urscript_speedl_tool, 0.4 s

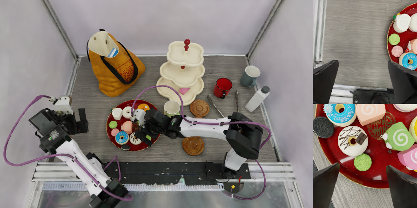R -65 873 344, -64 72 26, 37 0 93, 81. L -362 749 342, -6 65 76, 100 0 8, 86. Camera 961, -2 87 50, 100 2 0

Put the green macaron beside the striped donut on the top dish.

speedl(in_tool([-0.073, -0.007, 0.079, 0.00, 0.03, 0.01]), a=5) # right
rq_move(93) # right
speedl(in_tool([0.000, 0.000, 0.000, 0.00, 0.00, 0.00]), a=5) # left
rq_move(0) # left
